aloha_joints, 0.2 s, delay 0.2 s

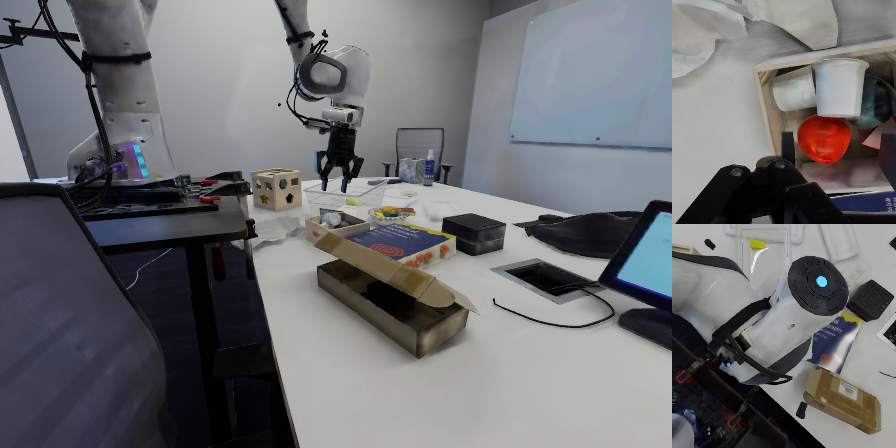R joints -1 28 -5 -135 5 153 79, 450 -45 150, -17 3 -99, 99 1 -17, 55. Camera 143 -812 315, 36 88 -31, 93 -38 0
[-0.010, 0.481, -0.082, -2.361, 0.091, 2.670, 1.374, 0.63]

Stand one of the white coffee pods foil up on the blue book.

[-0.013, 0.519, -0.080, -2.337, 0.104, 2.695, 1.367, 0.63]
